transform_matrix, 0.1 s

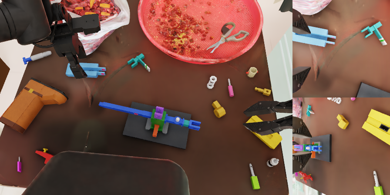R 351 -312 179, 10 69 -71, -99 14 0, 32. L 526 213 118, 7 -9 -99, -97 -22 -5, 71. Camera 73 -45 819, 45 4 -89, 9 -100 0
right matrix: -0.095 -0.991 0.096 0.351 -0.708 0.135 0.694 -0.312 -0.700 -0.002 -0.714 0.179; gripper: 0.032
left matrix: 0.214 -0.974 0.072 0.526 -0.972 -0.220 -0.086 0.213 0.100 -0.052 -0.994 0.118; gripper: 0.071

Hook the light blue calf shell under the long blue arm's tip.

right gripper: 0.033
left matrix: 0.122 -0.992 0.034 0.551 -0.991 -0.123 -0.045 0.217 0.049 -0.028 -0.998 0.096; gripper: 0.072
